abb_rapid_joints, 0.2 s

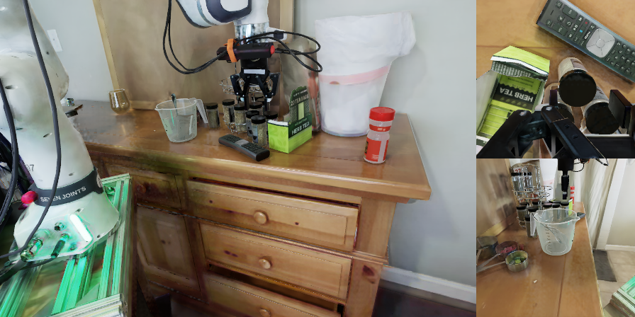R joints 0 -1 13 -134 -1 134 -35, 491 109 122, 0 0 -100, -75 66 0, 56. Camera 214 -599 346, 25 86 -45, 94 -32 -9
MoveAbsJ [-0.2,-0.8,12.9,-134.2,-0.8,134.0,-35.1], vmax, fine, tool0;
g_MoveTo 55.8;

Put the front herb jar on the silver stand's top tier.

MoveAbsJ [-0.1,-0.7,12.9,-134.4,-0.9,134.4,-35.0], vmax, fine, tool0;
g_MoveTo 56.5;
